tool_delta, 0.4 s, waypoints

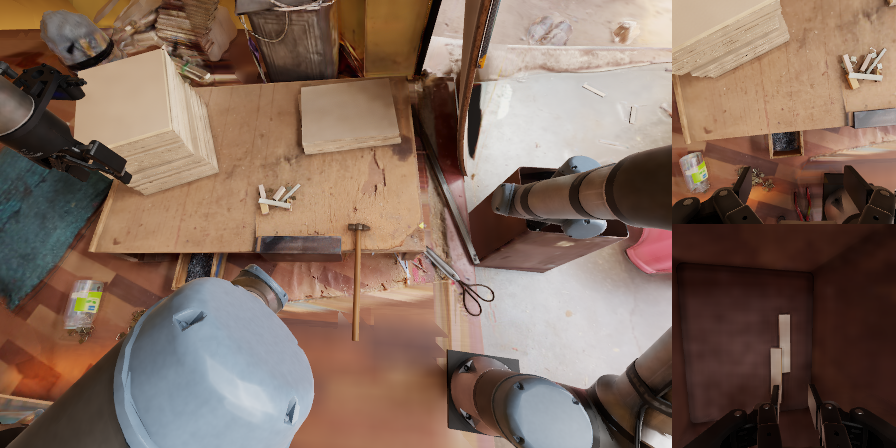R 533 900 298, -3 97 -22, -11 -22 -97, 32. L -473 436 282, 0 100 -1, 99 0 -12, 88. Camera 767, -6 93 37, 100 7 0

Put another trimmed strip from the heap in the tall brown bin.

R499533359500500500501 L500500500500500500500
